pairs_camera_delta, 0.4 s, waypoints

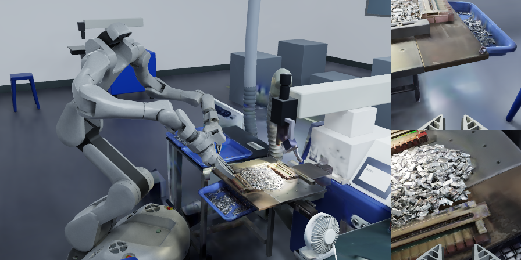R 147 182 1632, 65 65 40, 7 47 -88, 24. L 106 112 1991, 12 79 -60, -99 5 -13, 14. Camera 811, 0 -94 -34

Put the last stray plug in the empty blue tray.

R: position x=+0 y=+0 z=+0 rotation rx=+0.0 ry=+0.0 rz=+0.0 grip=+1 | L: position x=-14 y=+38 z=-123 rotation rx=+2.0 ry=+20.1 rz=+6.7 grip=+1
